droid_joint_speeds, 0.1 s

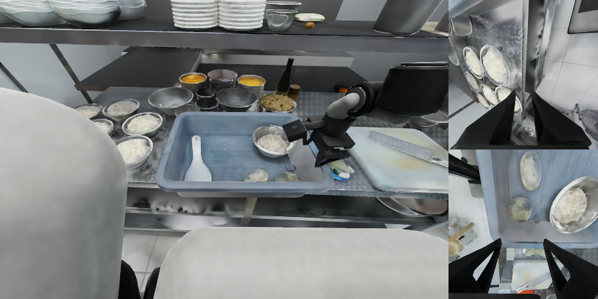R joints -77 83 -73 -144 3 45 -68, 364 -188 188, 8 1 -100, 99 10 8, 75. L joints -58 132 -82 -133 -10 -9 -20, 286 410 153, 50 0 -87, -87 0 -50, 28. Torso joints 629. Base. Camera 64 60 506, 70 0 -72, 1 -100 1

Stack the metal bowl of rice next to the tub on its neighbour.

[0.00, 0.00, 0.00, 0.00, 0.00, 0.00, 0.00, 0.16, 0.00, 0.00, 0.00, 0.00, 0.00, 0.00, 0.00, 0.69, 0.000, 0.050, -0.006, 0.01]
